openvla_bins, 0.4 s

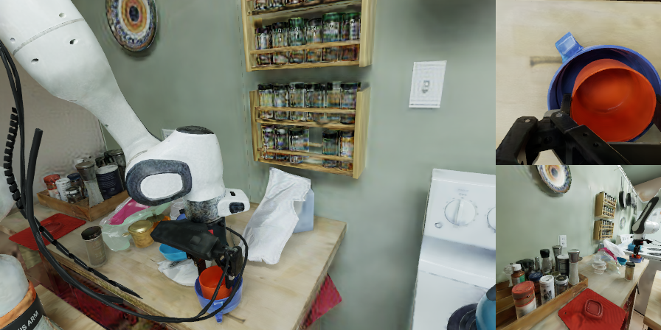R -71 257 663, 7 93 35, -85 -13 51, 73. Camera 527, -8 -93 -35

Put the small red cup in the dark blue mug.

128 128 128 128 128 128 95
